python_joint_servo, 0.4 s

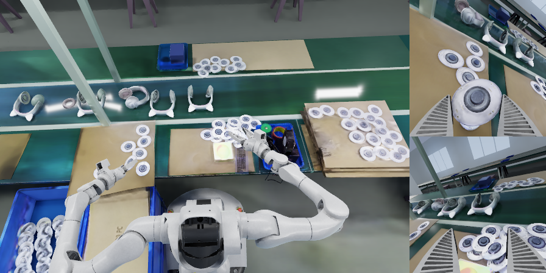R joints -80 -85 -16 -117 91 1 2, 600 -205 192, 79 52 -33, 43 -85 -30, 92. L joints 128 56 -51 -116 -102 42 5, 443 420 129, 73 -27 -63, 11 -86 49, 90. Camera -194 -31 1414, 53 1 -85, -2 -100 -3
right.servo_j([-1.396, -1.492, -0.278, -2.043, 1.587, 0.010, 0.043])
right.gripper.move(0.092)
left.servo_j([2.236, 0.976, -0.898, -2.033, -1.787, 0.734, 0.083])
left.gripper.move(0.090)

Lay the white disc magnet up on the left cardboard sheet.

right.servo_j([-1.367, -1.461, -0.163, -2.024, 1.668, -0.261, -0.129])
left.servo_j([2.236, 0.970, -0.839, -2.091, -1.629, 0.671, 0.180])
left.gripper.move(0.087)
